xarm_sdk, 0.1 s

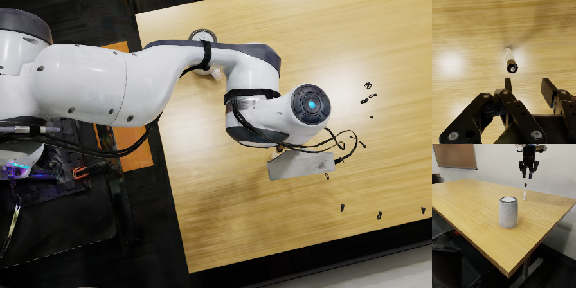R 647 -214 164, -2 4 -100, -99 14 2, 45. Camera 442 -394 1193, 6 21 -98, 96 -28 0
arm.set_servo_cartesian([647.0, -214.0, 163.6, 178.8, 2.0, -97.9])
arm.set_gripper_position(431)

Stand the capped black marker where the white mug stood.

arm.set_servo_cartesian([659.6, -222.4, 152.5, 179.8, -0.2, -98.9])
arm.set_gripper_position(424)
